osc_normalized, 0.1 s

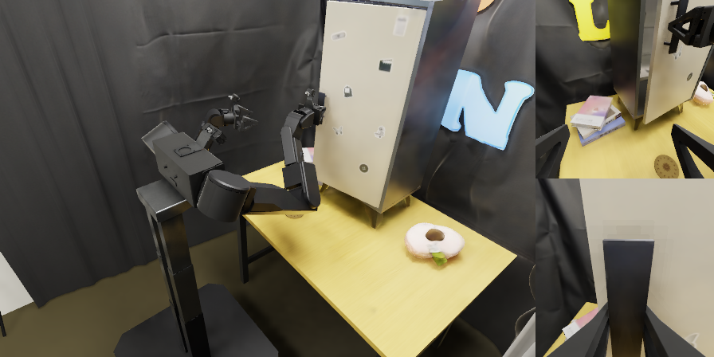R 731 25 505, 98 19 -1, 19 -98 0, 29. L 548 253 432, 91 -40 -13, -40 -92 0, 99. Base. Camera -245 -845 1035, 51 65 -56, 78 -62 0

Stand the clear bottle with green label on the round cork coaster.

[-0.108, -0.039, 0.000, 0.000, 0.004, 0.096, 1.00, 0.007, -0.009, -0.014, 0.004, 0.009, 0.009, -0.98, 0.000, 0.000, 0.000]
